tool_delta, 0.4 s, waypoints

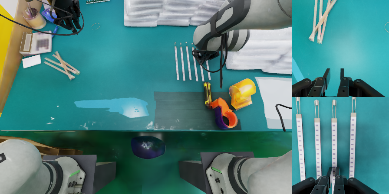R 309 691 489, 1 100 2, 100 -1 -1, 10. L -291 469 497, 0 100 1, 35 -1 94, 24. Camera 704, 0 93 37, 100 0 0

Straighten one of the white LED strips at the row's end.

R507500497500500500491 L500500500500500500501
